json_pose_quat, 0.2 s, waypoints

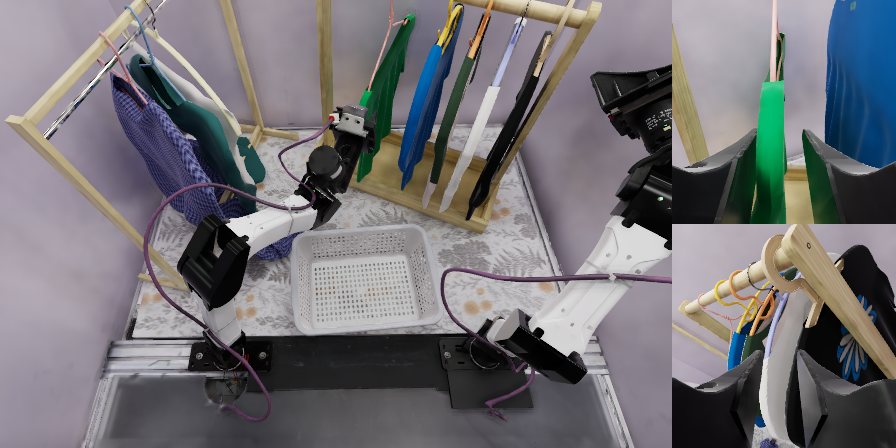R 285 -377 564, 100 1 8, 6 -76 -65, 29. L 443 -26 369, 86 -36 36, -38 -93 -1, 35. Camera -191 30 943, 52 2 -86, 0 -100 -2
{"right": {"position": [0.285, -0.377, 0.564], "rotation": [0.256, -0.638, 0.233, -0.688], "gripper": 0.029}, "left": {"position": [0.443, -0.026, 0.369], "rotation": [0.156, 0.554, -0.114, 0.810], "gripper": 0.035}}

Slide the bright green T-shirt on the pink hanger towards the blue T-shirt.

{"right": {"rotation": [0.252, -0.639, 0.233, -0.688], "gripper": 0.030}, "left": {"position": [0.457, -0.025, 0.383], "rotation": [0.156, 0.550, -0.113, 0.813]}}
